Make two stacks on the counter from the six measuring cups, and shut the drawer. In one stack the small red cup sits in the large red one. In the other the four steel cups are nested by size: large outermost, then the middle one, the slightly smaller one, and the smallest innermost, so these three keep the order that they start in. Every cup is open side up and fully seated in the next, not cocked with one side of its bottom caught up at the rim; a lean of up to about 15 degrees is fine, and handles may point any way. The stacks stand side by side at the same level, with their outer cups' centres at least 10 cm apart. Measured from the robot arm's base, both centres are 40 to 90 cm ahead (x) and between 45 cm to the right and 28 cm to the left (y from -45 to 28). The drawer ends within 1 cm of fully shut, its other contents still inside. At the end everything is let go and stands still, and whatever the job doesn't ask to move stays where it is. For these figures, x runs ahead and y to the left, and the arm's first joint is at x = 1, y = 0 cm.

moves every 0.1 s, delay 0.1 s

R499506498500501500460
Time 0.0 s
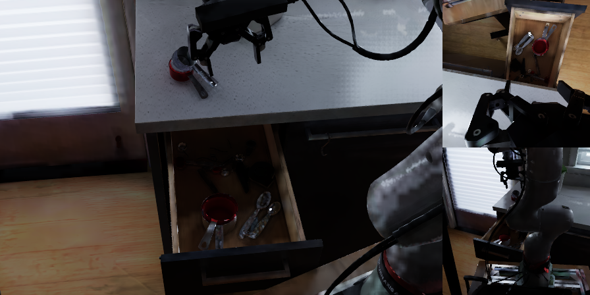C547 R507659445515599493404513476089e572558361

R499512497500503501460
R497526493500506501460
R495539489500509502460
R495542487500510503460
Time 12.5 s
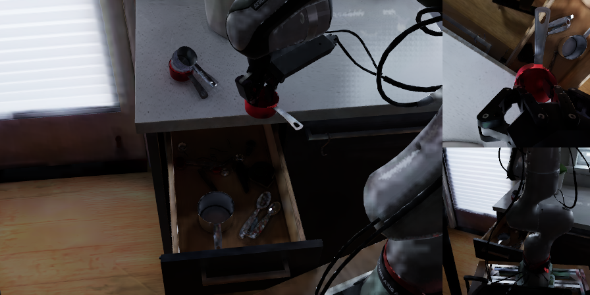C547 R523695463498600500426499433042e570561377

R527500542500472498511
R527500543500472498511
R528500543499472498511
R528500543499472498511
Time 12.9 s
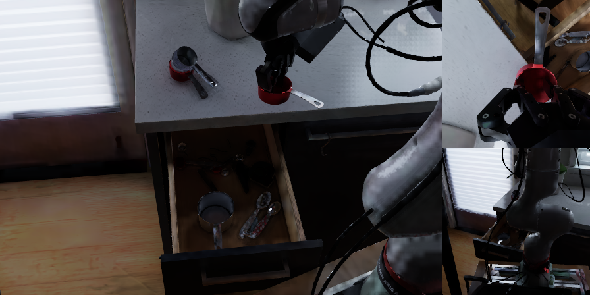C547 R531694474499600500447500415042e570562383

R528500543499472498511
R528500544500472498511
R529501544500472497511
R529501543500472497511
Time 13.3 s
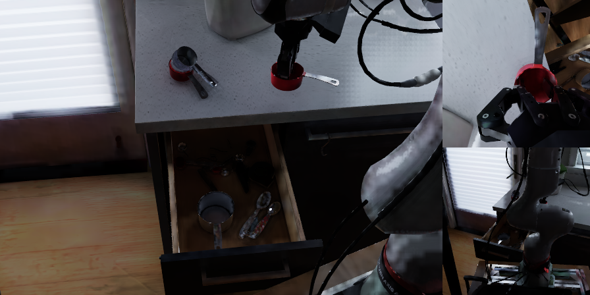C547 R539694485499600500472500404042e571564389

R528501542499473498511
R520501532499480498511
R517509527499484498511
R513514522500487498511
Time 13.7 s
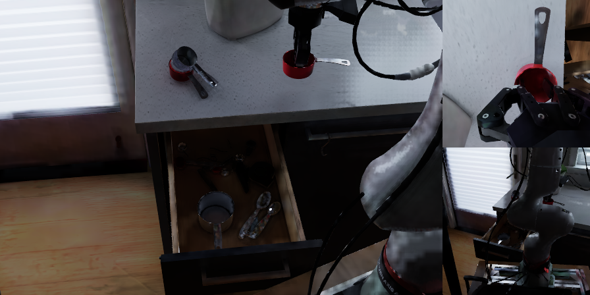C547 R546694495499600500495500400042e572567396

R511516518500489498511
R508517514500493498511
R506517512501495498511
R504516510501497498511
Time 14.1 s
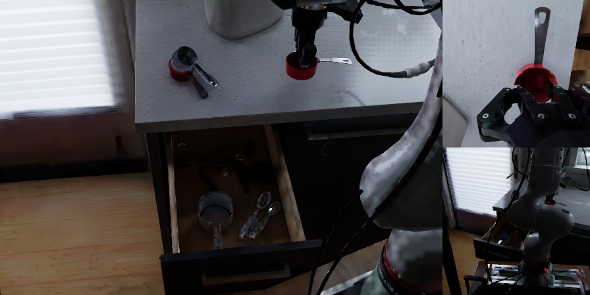C547 R548698497499600498504498400042e573569400

R503514510502498498511
R503513510502499498511
R503509510503499498511
R503509510503499499511
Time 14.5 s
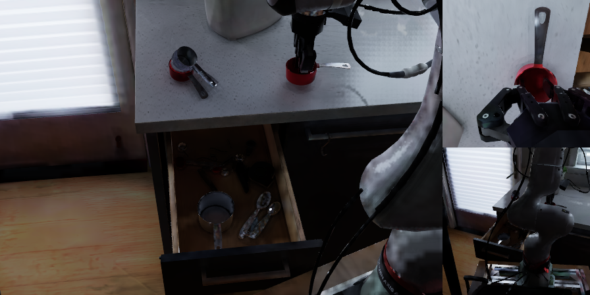C547 R549702497500600497506497400042e572571403

R503509510503499499511
R503509510503499499511
R503508509503499498511
R503505509503499498511
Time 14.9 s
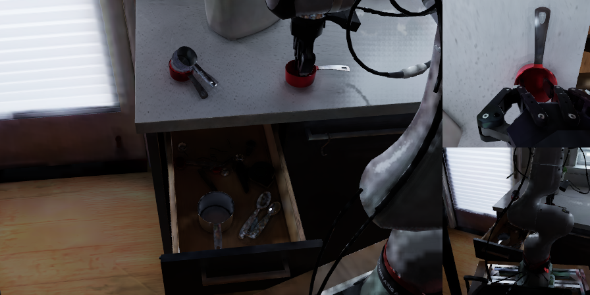C547 R549704498499600498506498400042e572571404

R504503509503499498511
R503502509503499499511
R503502508503499499511
R503502508502499499511
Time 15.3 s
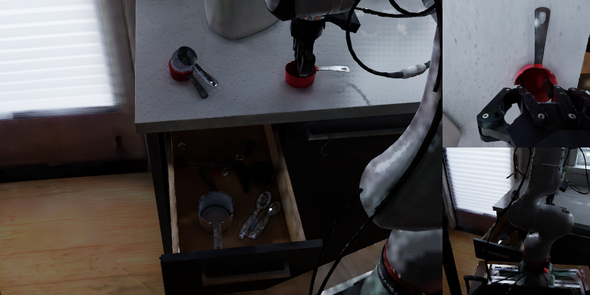C547 R549705498500600498506498400042e572572404

R503502506502499498472
R502502505501500499472
R501502503501500499472
R499502501500501500475
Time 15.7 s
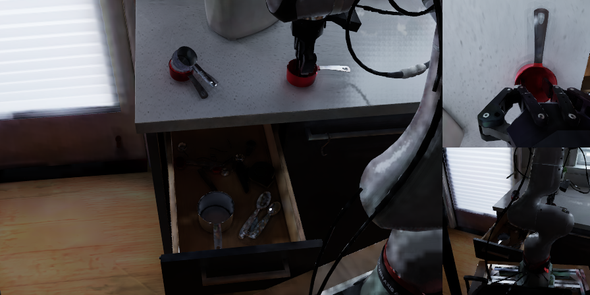C547 R550705500501600500507500400033e572572405

R499501500500500500486
hold
R500500500
hold
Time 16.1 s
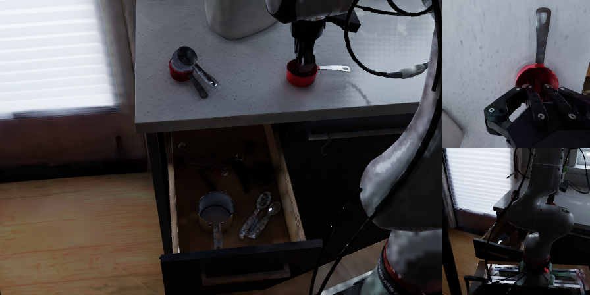C547 R550705500501600500507500400014e572572405

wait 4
R500494500
R500487500
R499469498
R498452495499502500500
R492455481499510500514
R485465469498517500514
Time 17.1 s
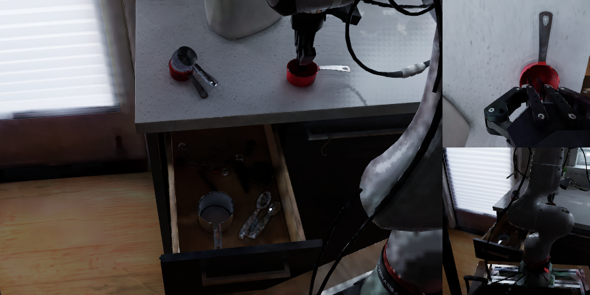C547 R549700502501600502506502400015e572571403

R479481457498523501511
R477494450497526501500
R477501448497527501500
R479502450498528501500
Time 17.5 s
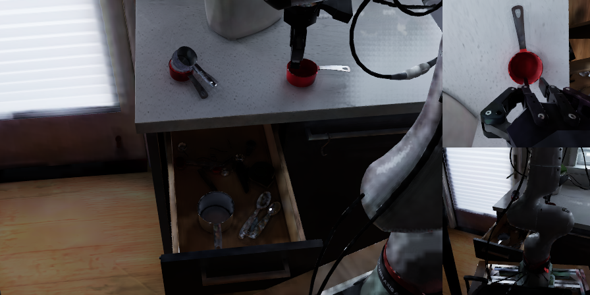C547 R544694495501600501486501401028e571567396

R479501453499528501500
R479500454500528501500
R479499454501528501500
R479499454501528502500
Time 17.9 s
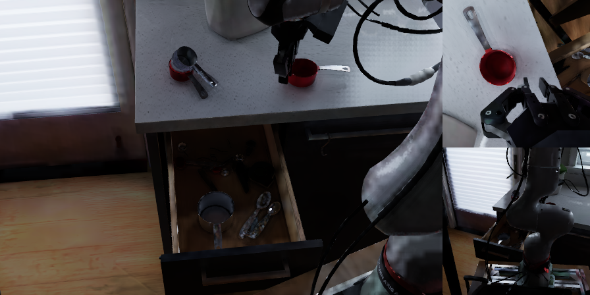C547 R537696484502600499460500408028e570565391

R479500454501528502500
R480500454501528501500
R479503454500528501500
R478505453500528501500
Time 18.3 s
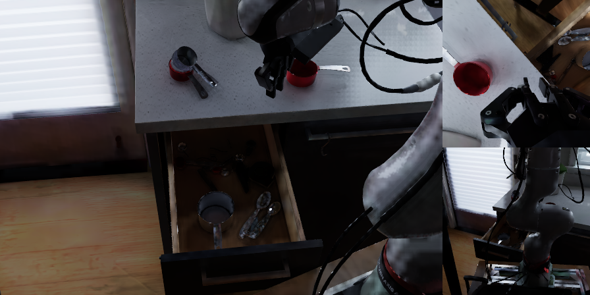C547 R530698474501600499437500422028e569563386

R478510452501526501500
R478513452501525501500
R483512458501521501500
R484514459500519501500
